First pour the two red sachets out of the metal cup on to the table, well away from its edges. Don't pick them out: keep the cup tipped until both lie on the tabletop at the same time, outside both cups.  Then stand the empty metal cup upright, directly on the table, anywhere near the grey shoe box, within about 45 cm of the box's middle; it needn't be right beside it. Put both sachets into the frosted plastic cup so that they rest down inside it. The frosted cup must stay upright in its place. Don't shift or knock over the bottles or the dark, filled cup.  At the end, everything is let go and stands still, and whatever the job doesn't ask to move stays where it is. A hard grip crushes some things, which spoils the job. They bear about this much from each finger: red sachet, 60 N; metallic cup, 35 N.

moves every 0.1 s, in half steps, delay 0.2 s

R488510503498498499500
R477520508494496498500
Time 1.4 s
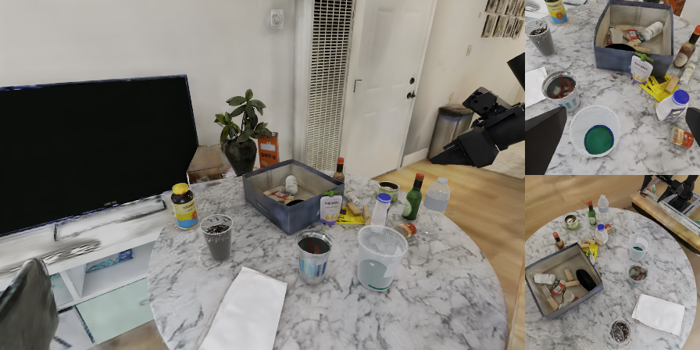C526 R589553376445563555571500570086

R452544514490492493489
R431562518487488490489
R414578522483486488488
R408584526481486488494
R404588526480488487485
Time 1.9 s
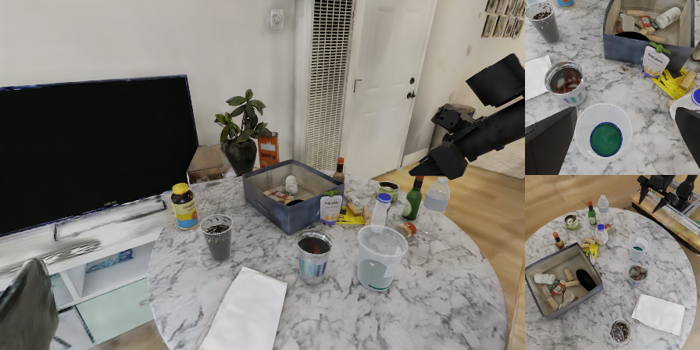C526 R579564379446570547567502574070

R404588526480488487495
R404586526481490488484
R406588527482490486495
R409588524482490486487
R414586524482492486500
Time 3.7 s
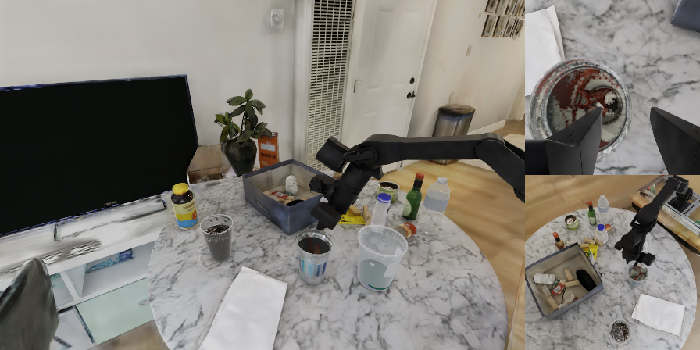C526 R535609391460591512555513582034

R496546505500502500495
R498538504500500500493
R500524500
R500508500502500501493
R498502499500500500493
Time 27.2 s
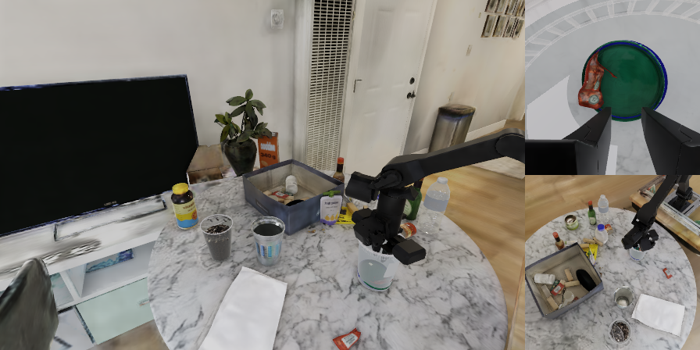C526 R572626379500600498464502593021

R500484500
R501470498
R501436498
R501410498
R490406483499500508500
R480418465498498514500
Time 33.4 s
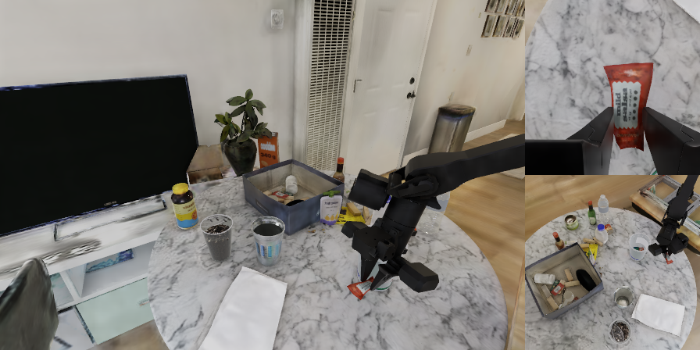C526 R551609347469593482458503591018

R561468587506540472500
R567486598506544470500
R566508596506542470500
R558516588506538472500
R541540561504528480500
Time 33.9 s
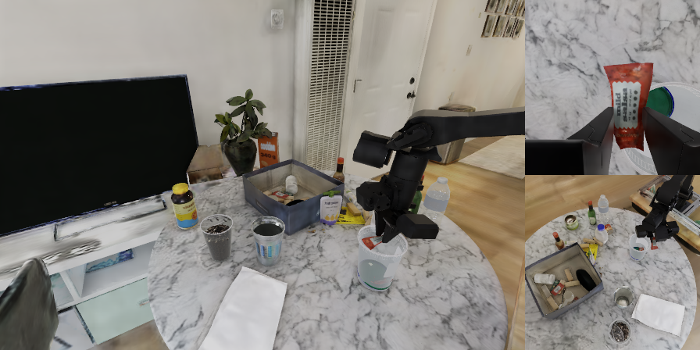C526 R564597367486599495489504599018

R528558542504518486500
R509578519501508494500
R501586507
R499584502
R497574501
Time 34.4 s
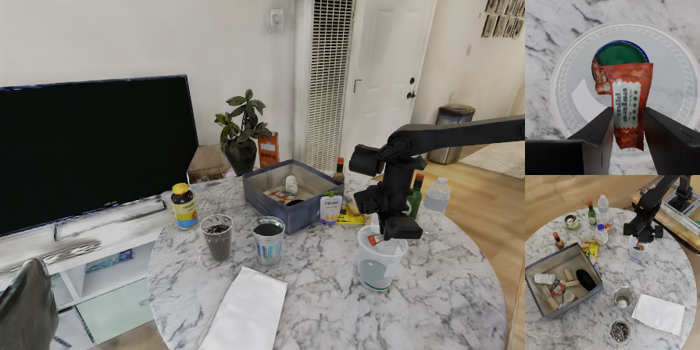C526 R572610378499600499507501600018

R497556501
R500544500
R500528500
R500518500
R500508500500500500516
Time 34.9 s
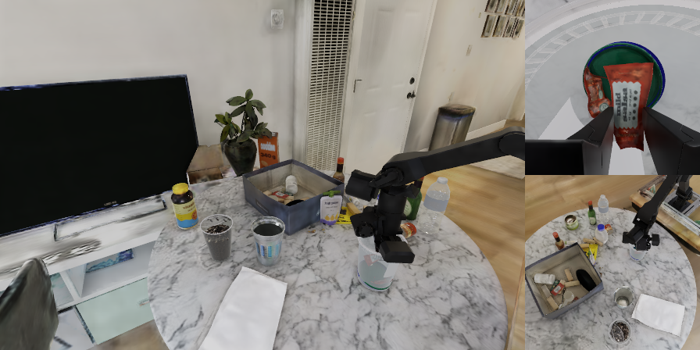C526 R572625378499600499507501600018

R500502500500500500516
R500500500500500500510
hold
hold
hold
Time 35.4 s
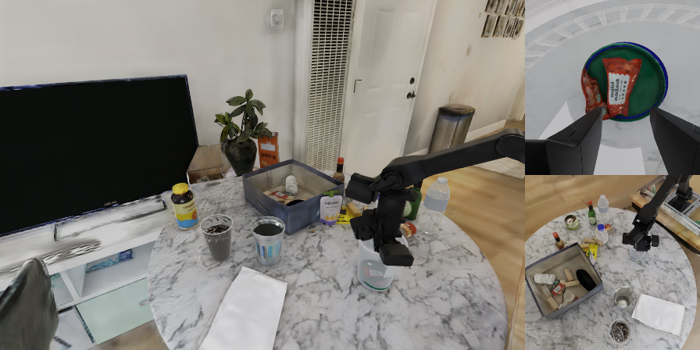C526 R572626378499600499507501600034

R500488500
R500476500
R501450498
R501428498
R504406495503500503500
R508396492504500506500
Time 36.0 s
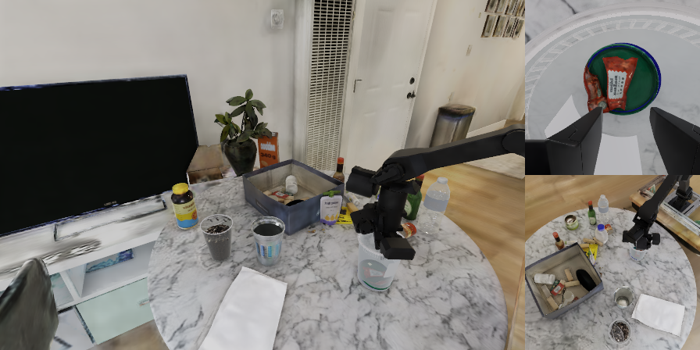C526 R572620378499600499507501600034

R518396484513500514512
R528402475521500522512
R534418471525500528516
R536430472526500531508
R527454477518500523510
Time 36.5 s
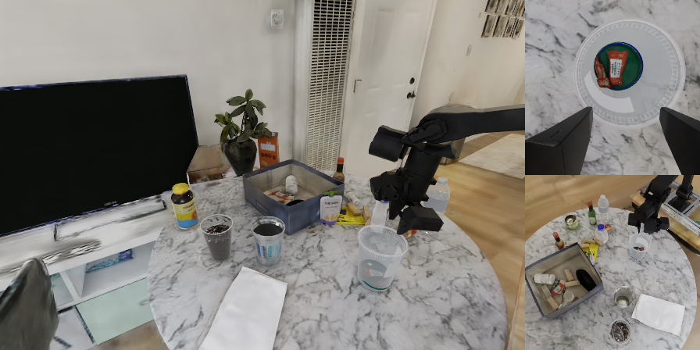C526 R576595374487599509507492599049

R518468484513500516500
R509486493506500507500
R503496499
hold
hold
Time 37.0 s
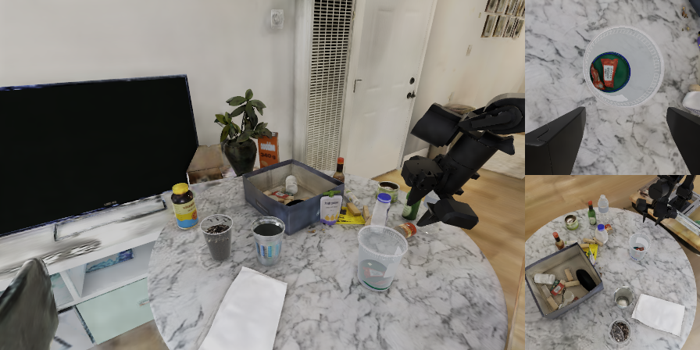C526 R581586370472594521510481598058

hold
hold
hold
hold
hold
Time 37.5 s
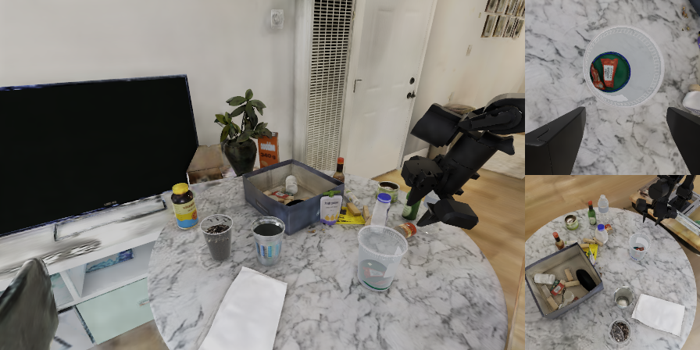C526 R581586370472594521510481598058

hold
hold
hold
hold
hold
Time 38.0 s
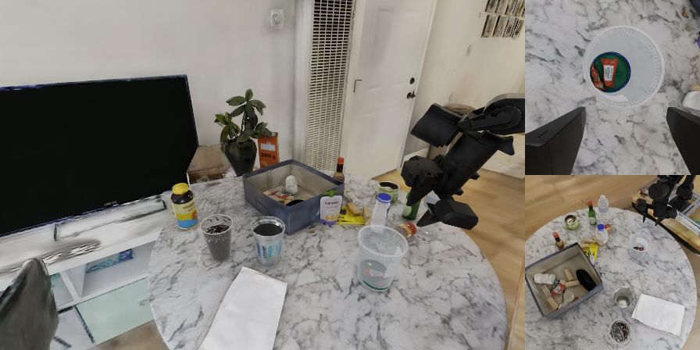C526 R581586370472594521509481598058

done
